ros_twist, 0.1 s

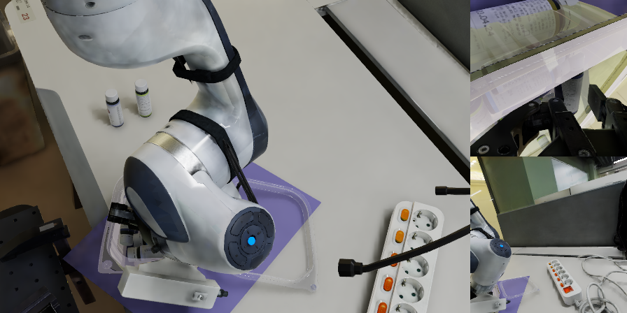R 286 192 43, -22 69 -69, -80 28 54, 28. Camera 185 -363 864, 28 56 -78, 90 -45 0

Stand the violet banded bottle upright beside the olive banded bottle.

twist: {linear: {x: 0.000, y: 0.000, z: 0.000}, angular: {x: 0.00, y: -0.02, z: -0.01}}
gripper: {position: 0.029}
